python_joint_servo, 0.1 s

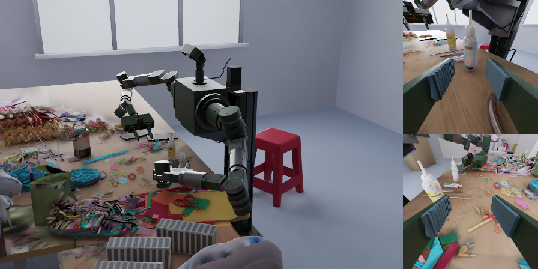R joints -26 31 5 -132 116 27 -53, 326 -118 96, -7 93 -36, 100 8 0, 62. L joints 19 27 2 -122 -155 59 95, 257 209 50, -51 -83 -21, -85 52 0, 47. Torso joints 505. Base. Head 0 49. Camera 801 1838 835, -35 -87 -34, -93 37 0
right.servo_j([-0.458, 0.547, 0.085, -2.295, 2.033, 0.467, -0.931])
right.gripper.move(0.062)
left.servo_j([0.330, 0.469, 0.028, -2.137, -2.700, 1.031, 1.664])
left.gripper.move(0.047)
torso.move(0.505)
base.move(0.000, 0.000, 0.000)
head.move(0.000, 0.849)

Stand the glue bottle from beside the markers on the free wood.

left.servo_j([0.339, 0.443, -0.019, -2.111, -2.709, 1.091, 1.649])
base.move(0.000, 0.000, 0.001)
